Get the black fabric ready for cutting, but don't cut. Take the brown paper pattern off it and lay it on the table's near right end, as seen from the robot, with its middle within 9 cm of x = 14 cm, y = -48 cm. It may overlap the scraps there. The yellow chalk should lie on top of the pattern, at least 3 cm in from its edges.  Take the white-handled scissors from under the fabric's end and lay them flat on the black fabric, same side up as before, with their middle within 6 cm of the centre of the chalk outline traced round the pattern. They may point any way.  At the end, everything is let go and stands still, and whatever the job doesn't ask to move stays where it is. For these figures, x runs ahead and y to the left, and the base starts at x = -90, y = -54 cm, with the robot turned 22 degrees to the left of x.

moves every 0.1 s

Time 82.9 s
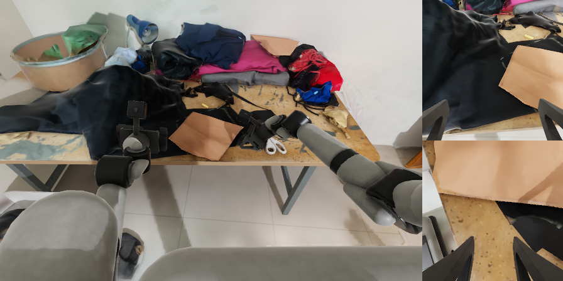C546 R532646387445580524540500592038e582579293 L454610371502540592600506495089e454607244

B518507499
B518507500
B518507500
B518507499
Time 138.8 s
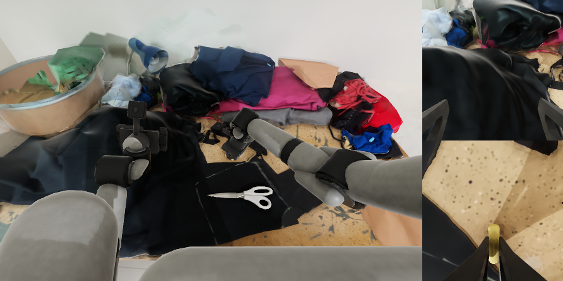C546 R519656379479596516562501578009e561575301 L454610371502540592600506495089e454607244

R499492500
R501495500
R503498500
R502499499
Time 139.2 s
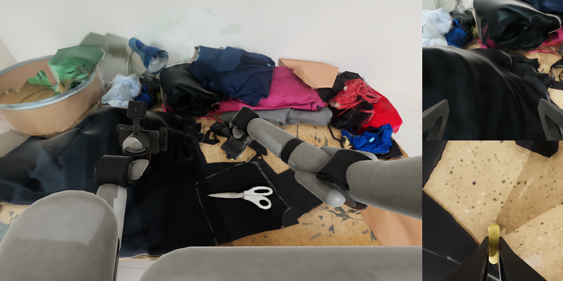C546 R519655379479596516562501578009e562575301 L454610371502540592600506495089e454607244

hold
hold
hold
hold
hold
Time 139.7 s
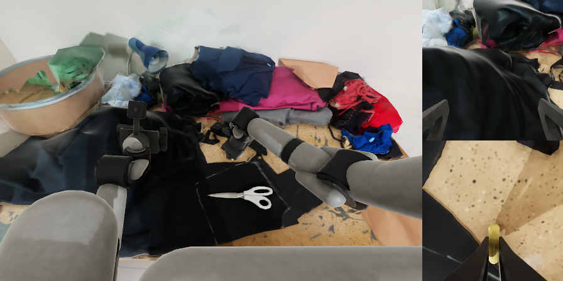C546 R519655378479597515562501578009e562575301 L454610371502540592600506495089e454607244

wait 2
R500489501
R501479500
R507471499
R514471496500499500500
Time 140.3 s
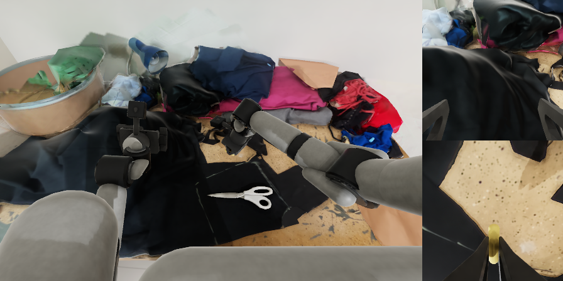C546 R520647378479596515562501578009e568574301 L454610371502540592600506495089e454607244

R530484488500497500500
R541494483500497499500
R554502477499497499500
R558505472498496499500
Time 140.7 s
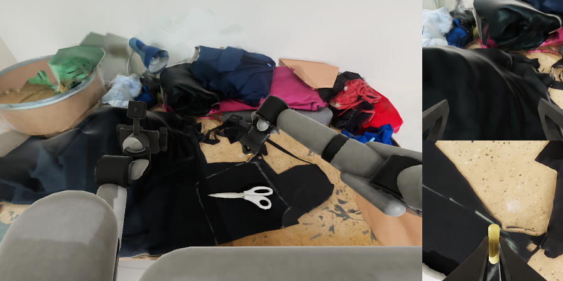C546 R535642371478596515558500582009e585572295 L454610371502540592600506495089e454607244

R559506470499495499500
R557504472500495500500
R556503472499495500500
R558503473499496499500
